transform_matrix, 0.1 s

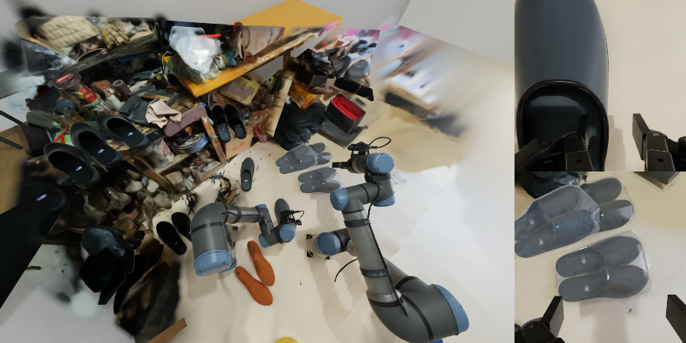R 371 -354 422, 47 2 -88, 3 -100 -1, 88. L 132 -126 61, 39 -15 -91, 16 -96 23, 41. Camera -111 0 1218, 46 11 -88, 11 -99 -6
right matrix: 0.884 0.031 0.466 0.371 0.022 -0.999 0.025 -0.354 0.467 -0.012 -0.884 0.422; gripper: 0.088
left matrix: 0.906 0.164 0.390 0.132 0.240 -0.959 -0.153 -0.126 0.348 0.233 -0.908 0.061; gripper: 0.041

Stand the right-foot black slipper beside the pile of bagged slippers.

left matrix: 0.908 0.156 0.389 0.134 0.231 -0.961 -0.155 -0.128 0.349 0.230 -0.908 0.049; gripper: 0.001
